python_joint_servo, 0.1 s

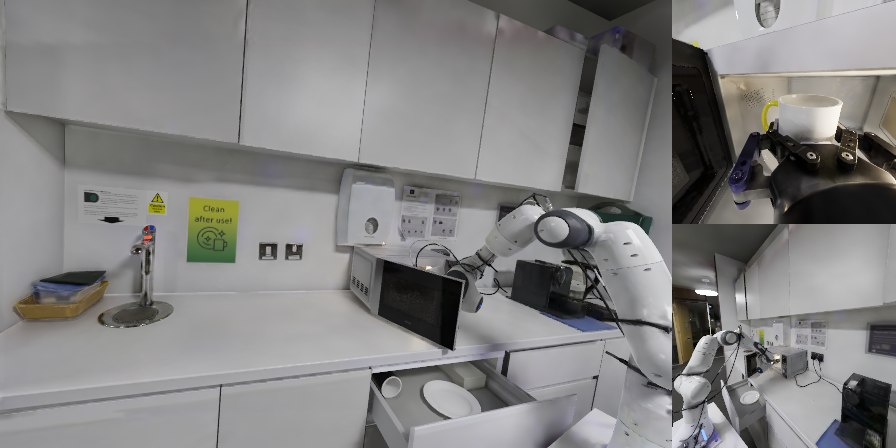R joints 11 26 -10 -115 163 127 16, 780 60 138, 96 27 0, 27 -96 0, 83. Camera -119 958 480, 86 -50 -9, -49 -87 10
arm.servo_j([0.190, 0.448, -0.182, -2.009, 2.839, 2.219, 0.273])
arm.gripper.move(0.083)

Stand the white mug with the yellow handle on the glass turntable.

arm.servo_j([0.158, 0.553, -0.155, -1.869, 2.835, 2.253, 0.285])
arm.gripper.move(0.042)
